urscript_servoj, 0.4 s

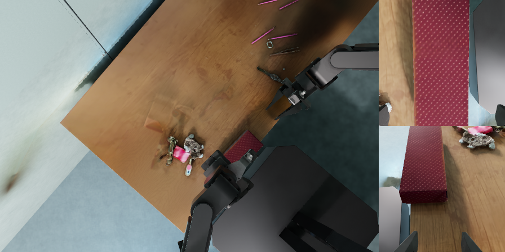R joints -51 58 84 -85 -40 43 -11, 375 -197 80, 12 86 -50, 99 -13 0, 36. L joints 52 -26 -72 94 57 -32 -71, 368 13 100, -2 -36 -93, -100 7 0, 86. Camera 482 59 981, 6 -7 -100, -76 -65 0
servoj([-0.8825, 1.0056, 1.4611, -1.4770, -0.6934, 0.7492, -0.1899]) # right
rq_move(163) # right
servoj([0.9017, -0.4508, -1.2496, 1.6475, 0.9960, -0.5598, -1.2398]) # left
rq_move(35) # left

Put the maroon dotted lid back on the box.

halt
